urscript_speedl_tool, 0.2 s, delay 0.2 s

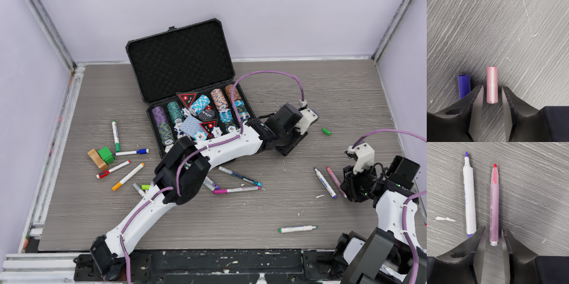R 357 904 377, -27 70 66, 92 -1 39, 20. L 213 932 529, 56 72 40, 58 0 -81, 21. Camera 951, -3 86 50, 100 3 0

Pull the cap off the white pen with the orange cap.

speedl(in_tool([0.015, -0.109, 0.013, 0.10, 0.02, 0.54]), a=5) # right
rq_move(197) # right
speedl(in_tool([0.014, -0.027, -0.117, 0.00, 0.02, 0.00]), a=5) # left
rq_move(195) # left
